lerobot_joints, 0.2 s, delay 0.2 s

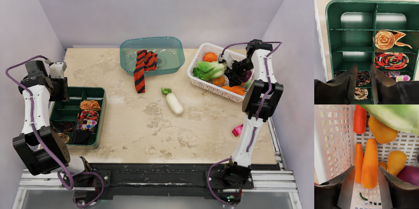R joints -13 134 125 -77 -25 -77, 461 -366 101, 14 39 -91, 91 -41 -4, 40. L joints 23 83 72 -49 11 19, 314 412 178, 51 0 -86, 0 -100 0, 24. Camera -154 6 977, 48 0 -88, 1 -100 0
{"right_j1.pos": -12.6, "right_j2.pos": 134.0, "right_j3.pos": 125.4, "right_j4.pos": -77.3, "right_j5.pos": -24.5, "right_j6.pos": -77.2, "right_grip.pos": 47, "left_j1.pos": 22.8, "left_j2.pos": 83.4, "left_j3.pos": 71.8, "left_j4.pos": -49.1, "left_j5.pos": 11.5, "left_j6.pos": 19.5, "left_grip.pos": 28}

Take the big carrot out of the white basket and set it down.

{"right_j1.pos": -12.1, "right_j2.pos": 134.7, "right_j3.pos": 118.6, "right_j4.pos": -67.5, "right_j5.pos": -23.6, "right_j6.pos": -74.4, "right_grip.pos": 47, "left_j1.pos": 22.8, "left_j2.pos": 83.4, "left_j3.pos": 71.8, "left_j4.pos": -49.1, "left_j5.pos": 11.5, "left_j6.pos": 19.5, "left_grip.pos": 29}
